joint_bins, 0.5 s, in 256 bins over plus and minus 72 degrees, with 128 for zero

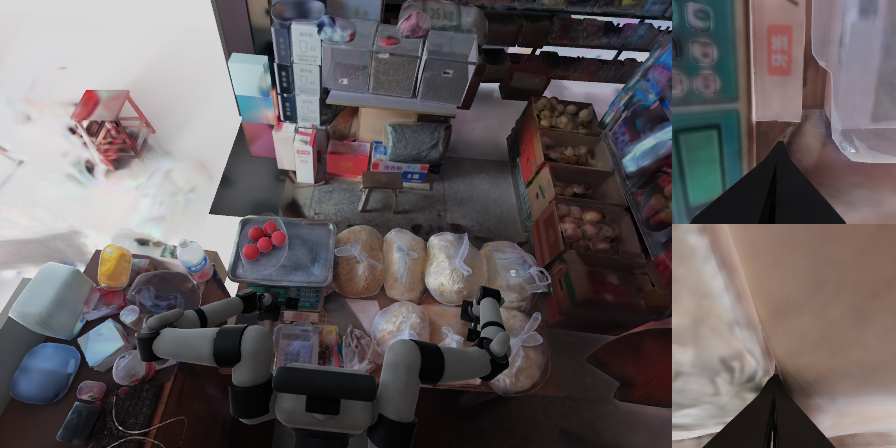R joints -31 57 -37 -62 -110 -56 -8, 375 -518 25, 6 -20 -98, 24 95 -18, 0. L joints -33 72 -65 -119 0 29 -41, 320 208 44, 1 -24 -97, -100 -4 0, 0. Camera -113 -14 1318, 55 3 -83, 8 -100 2

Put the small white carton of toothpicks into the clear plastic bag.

128 129 127 126 130 129 127 19 130 125 127 126 128 133 132 0
